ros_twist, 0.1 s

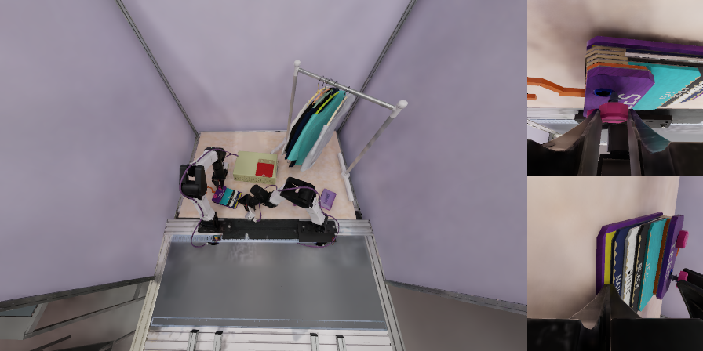R 153 170 17, -19 88 -44, 9 47 88, 0. L 235 293 71, -27 6 -96, -10 -99 -3, 23. Camera -164 -15 962, 47 3 -88, 1 -100 -3

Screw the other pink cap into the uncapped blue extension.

right_twist: {linear: {x: -0.006, y: 0.000, z: 0.000}, angular: {x: 0.00, y: 0.00, z: 0.00}}
right_gripper: {position: 0.000}
left_twist: {linear: {x: 0.010, y: -0.005, z: 0.022}, angular: {x: 0.00, y: -0.06, z: 0.35}}
left_gripper: {position: 0.007}
